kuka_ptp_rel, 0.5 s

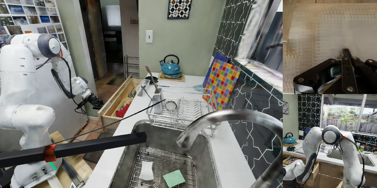R joints 39 21 -5 -132 -58 126 146, 468 135 135, 30 -65 -70, 91 41 0, 0. Camera -7 -683 796, 66 57 -49, 65 -76 0

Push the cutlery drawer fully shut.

PTP_REL {A1 -6.37, A2 0.71, A3 -6.26, A4 0.24, A5 -8.10, A6 7.18, A7 -3.20}
GRIP(0.0)
